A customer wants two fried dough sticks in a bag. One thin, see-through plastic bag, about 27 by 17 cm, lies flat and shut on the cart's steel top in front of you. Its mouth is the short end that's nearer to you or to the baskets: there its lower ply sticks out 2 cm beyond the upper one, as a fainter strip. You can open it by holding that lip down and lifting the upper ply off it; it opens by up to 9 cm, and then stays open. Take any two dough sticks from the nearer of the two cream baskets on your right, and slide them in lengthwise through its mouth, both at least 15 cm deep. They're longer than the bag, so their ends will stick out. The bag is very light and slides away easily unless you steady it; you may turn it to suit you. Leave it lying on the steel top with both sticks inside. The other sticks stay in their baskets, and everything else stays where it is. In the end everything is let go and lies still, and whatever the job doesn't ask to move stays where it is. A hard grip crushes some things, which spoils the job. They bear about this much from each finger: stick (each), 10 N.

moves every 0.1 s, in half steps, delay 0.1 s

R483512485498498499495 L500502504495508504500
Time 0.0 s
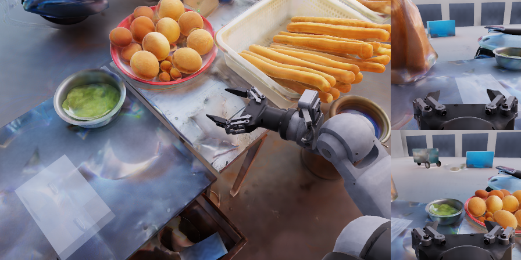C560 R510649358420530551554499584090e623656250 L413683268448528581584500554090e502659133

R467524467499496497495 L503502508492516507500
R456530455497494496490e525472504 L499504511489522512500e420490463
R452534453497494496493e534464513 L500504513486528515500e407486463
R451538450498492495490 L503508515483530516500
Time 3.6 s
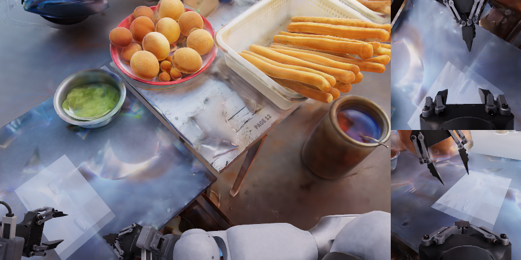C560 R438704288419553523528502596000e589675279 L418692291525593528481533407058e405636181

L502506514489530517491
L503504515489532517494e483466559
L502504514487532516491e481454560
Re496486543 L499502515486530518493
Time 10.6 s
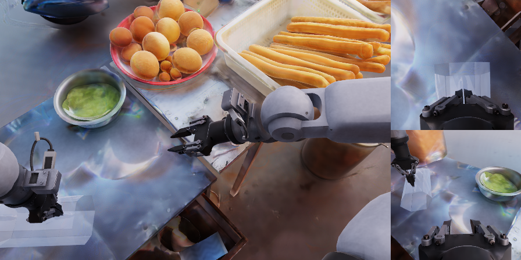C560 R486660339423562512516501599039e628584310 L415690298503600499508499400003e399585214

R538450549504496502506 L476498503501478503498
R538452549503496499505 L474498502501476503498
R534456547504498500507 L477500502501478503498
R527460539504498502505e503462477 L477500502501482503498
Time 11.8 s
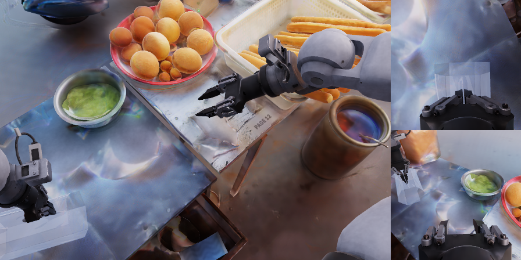C560 R500648354424564510514502599047e631570301 L410690298503600500528499404003e399584214

R503484508 L493498501500496500498
R503484508504496502500 L496498500
R498486504 L497500501
R495488502
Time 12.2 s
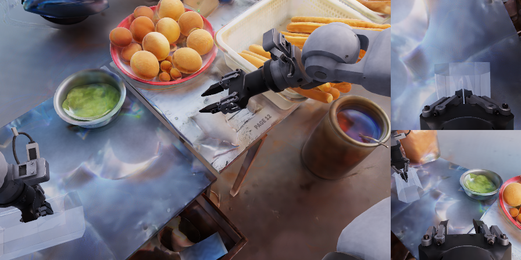C560 R502647355424564509513501599047e631569300 L409690298503600500529499404003e399583214

R492490498
R492490498
R492490498
R492490498
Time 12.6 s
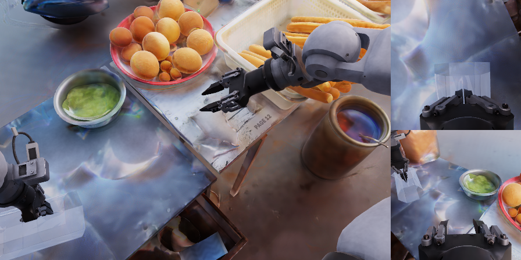C560 R502647355424564509513501599047e631569300 L409690298503600500530499404003e399583215

R493494496
R496498495
R497498496
hold
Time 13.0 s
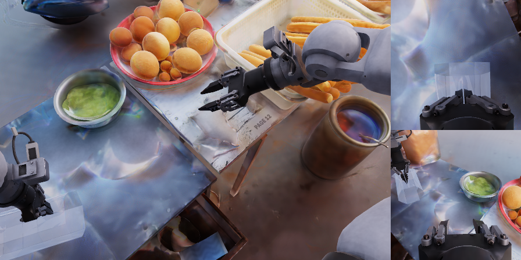C560 R501646355423563509512500599047e631569299 L409690298503600500530499405003e399583215

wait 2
R518488514499502497507
R535474529500504496507
R549462545501506494509
R551462544499506493506
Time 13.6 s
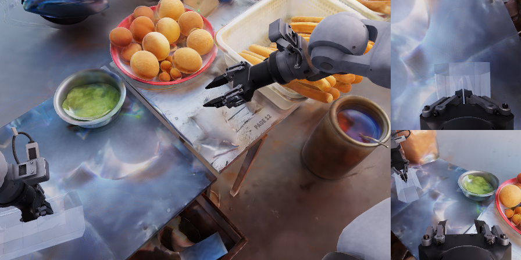C560 R506642358425565509513501599055e632566297 L409690298503600500530499405003e399583215

R552460547501506494507
R552460547500506496505
R552460547498506495507
R554460548499506493505
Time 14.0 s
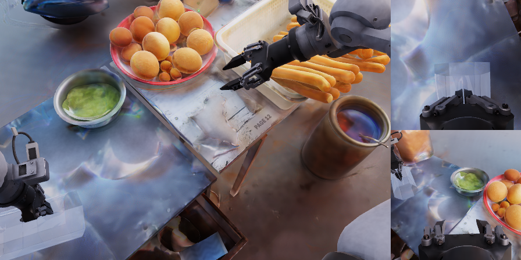C560 R518634367428569511516502599063e631561293 L409690298503600500530499405003e399583215

R556464549501506494507e488464489
R557466547501506494505e485460490
R559474546499506493507
R561476547499506493505
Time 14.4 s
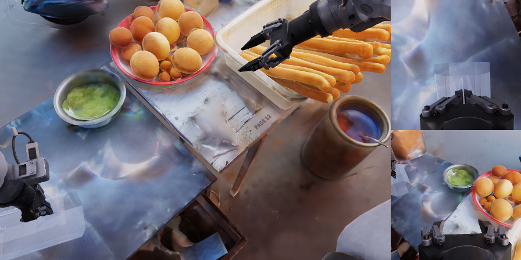C560 R527628374431572512519501598070e630557292 L409690298503600500530499405003e399583215

R564482546499508493507
R565484545499508493505
R566490543496514491500e484470496
R568494542493522492500e479466496
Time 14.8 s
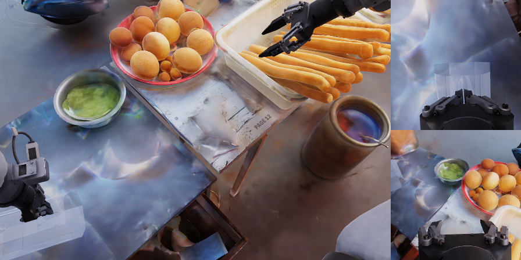C560 R539625382436575515524502597076e628553291 L409690298503600500530499405003e399583215

R569500540491522491500
R570508538491522491500
R571512537491522491500
R570514534491520491500e477472506
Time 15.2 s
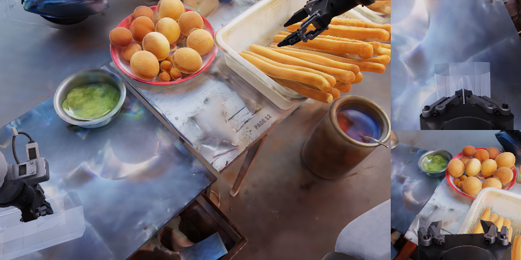C560 R553627390443580519539506592076e625549291 L409690298503600500530499405003e399583215

R568518533492520494500e472470510
R570522534493520492500
R571524532491520491500
R569520531491520491500
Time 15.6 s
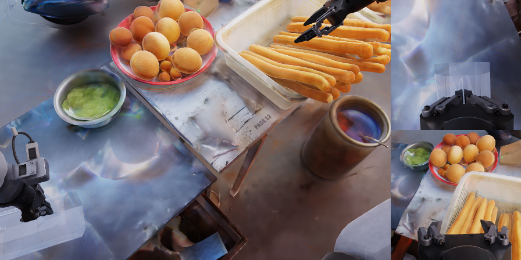C560 R568631397451584522553509584076e620545294 L409690298503600500530499405003e399583215

R568522530492520494500e471482521
R567522532492520494500e465478525
R574522531492520489500
R571520532491520491500
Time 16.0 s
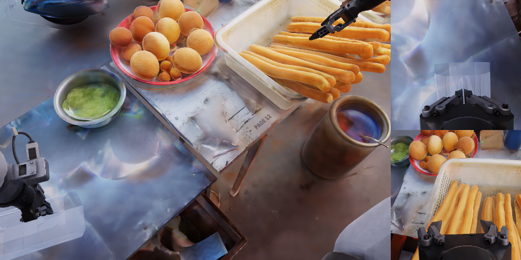C560 R581636403458588523564511576076e616543299 L409690298503600500530499405003e399583215

R568520530492520494500
R565520531493520492500e467494533
R542512519496512495500e461482527
R542510515496510494500
